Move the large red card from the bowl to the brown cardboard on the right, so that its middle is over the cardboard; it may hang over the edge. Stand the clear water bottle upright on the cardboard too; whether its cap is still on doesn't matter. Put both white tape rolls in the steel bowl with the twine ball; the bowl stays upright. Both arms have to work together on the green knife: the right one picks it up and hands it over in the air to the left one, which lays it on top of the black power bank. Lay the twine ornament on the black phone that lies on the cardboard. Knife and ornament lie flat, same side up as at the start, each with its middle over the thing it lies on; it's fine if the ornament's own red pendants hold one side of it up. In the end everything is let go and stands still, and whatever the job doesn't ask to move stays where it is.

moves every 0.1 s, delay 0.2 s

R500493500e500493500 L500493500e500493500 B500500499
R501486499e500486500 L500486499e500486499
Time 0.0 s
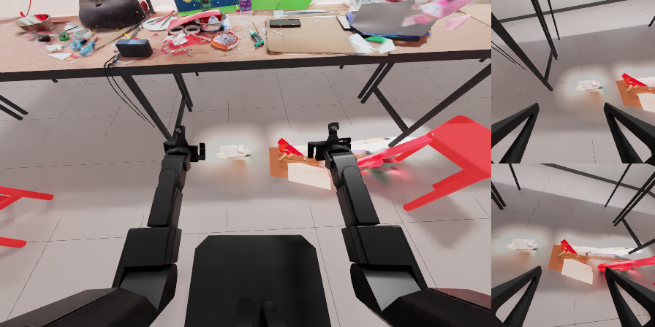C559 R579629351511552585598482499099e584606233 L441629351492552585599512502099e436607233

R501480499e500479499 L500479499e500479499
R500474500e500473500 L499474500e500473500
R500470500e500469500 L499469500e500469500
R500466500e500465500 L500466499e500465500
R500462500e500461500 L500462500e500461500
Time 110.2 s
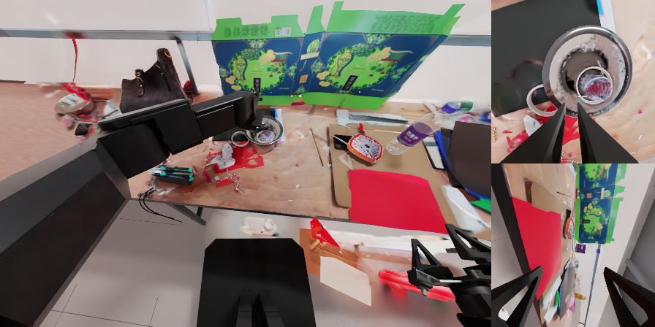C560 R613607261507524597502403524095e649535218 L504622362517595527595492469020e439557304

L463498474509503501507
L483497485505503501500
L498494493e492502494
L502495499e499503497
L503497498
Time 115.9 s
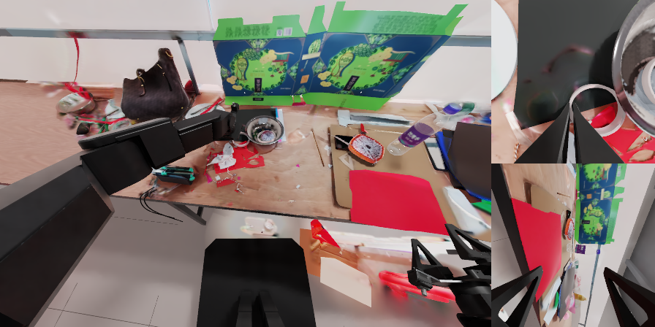C560 R613607261507524597502403524095e649535218 L486638365513593535594500466005e429562298

L490455501
L508445506501500499496
L529459506499502497496
L540478505498502496496
L545492501495501497496
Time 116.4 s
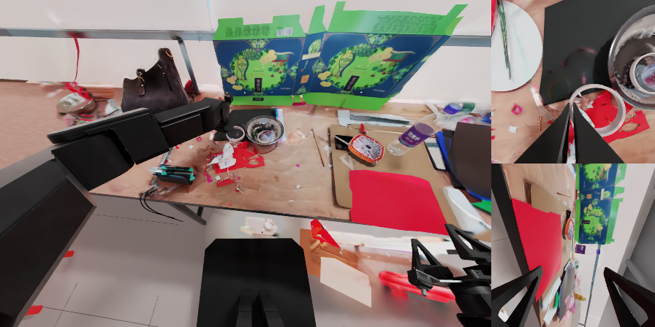C560 R613607261507524597502403524095e649535218 L481624364510594533595501468005e423557298

L528496501497500498496
L521494506498499499496e519501505
L523493507496498499496
L534493508496498498496
L530493503497500497496
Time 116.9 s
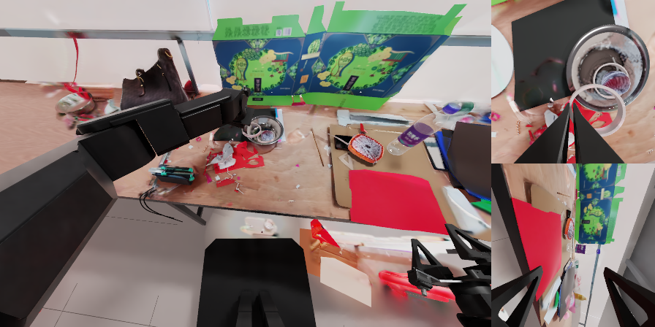C560 R613607261507524597502403524095e649535218 L498621364514595526594495467005e434556303

L523498505498500498496
L515505506498499499496
L513508507497498500496
L513502503
L505505503
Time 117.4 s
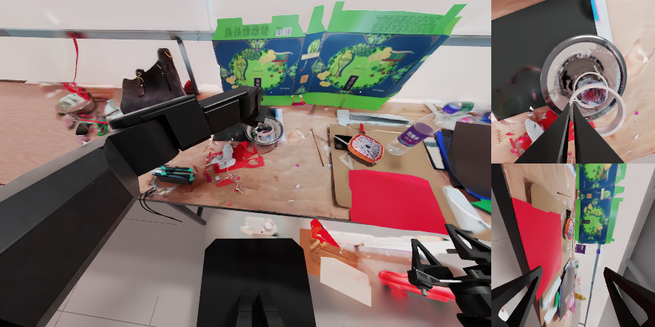C560 R613607261507524597502403524095e649535218 L511623365517596520594491467005e446557306

L497508504
L495511502
L499510500
L501509497
L500509497
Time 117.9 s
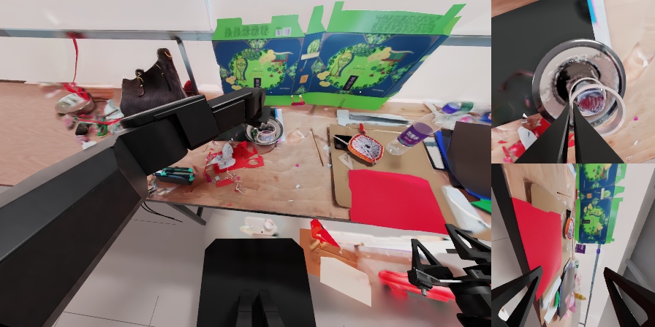C560 R613607261507524597502403524095e649535218 L513625366517596521594491467005e451557306

L499509498
L499510498
L500511497
L500508497
L500504497
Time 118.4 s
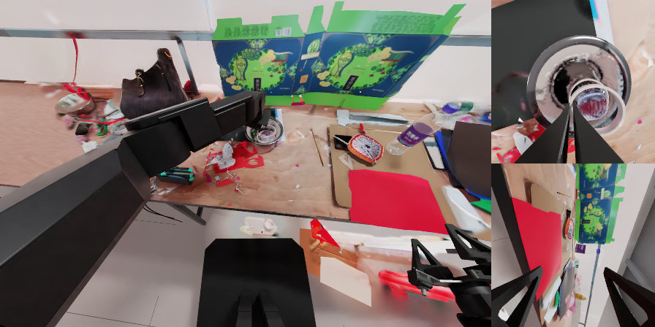C560 R613607261507524597502403524095e649535218 L513629366517596521594490467005e452558306

L500502498
L500502498
L500502498
L500502498
L500501498
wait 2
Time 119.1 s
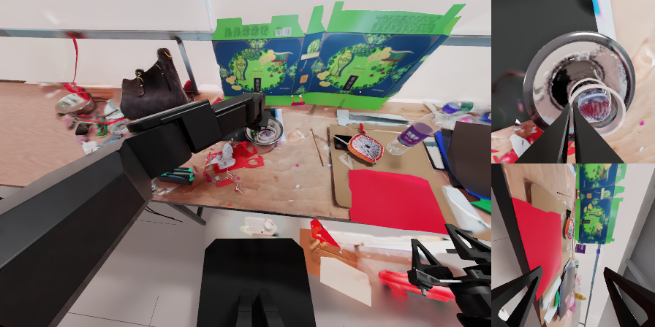C560 R613607261507524597502403524095e649535218 L513630366517596520594490468005e453559305

hold
L500499500500500500514
L500499500500500500511
L500499500500500500508
hold
hold
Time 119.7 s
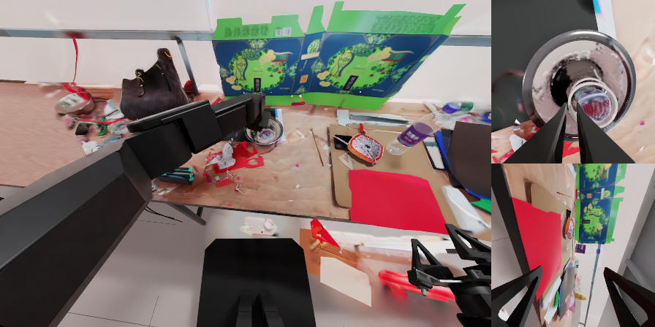C560 R613607261507524597502403524095e649535218 L513630366517597520594490468015e453559305

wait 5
L498489498
L496479496
L493463491504501498504
L481455490508500499500
L471453482516501498519
